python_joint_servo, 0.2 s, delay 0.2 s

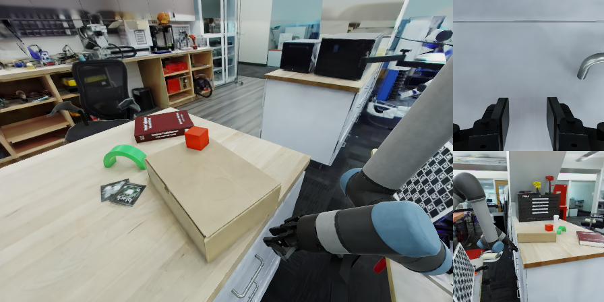R joints -150 -49 126 -202 -115 -148, 488 313 -70, 66 -11 -75, 17 99 1, 28. Camera 457 615 390, 40 -73 -56, -88 -48 -2
arm.servo_j([-2.625, -0.847, 2.192, -3.520, -2.003, -2.592])
arm.gripper.move(0.028)

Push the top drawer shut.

arm.servo_j([-2.586, -0.942, 2.252, -3.470, -2.029, -2.558])
arm.gripper.move(0.068)
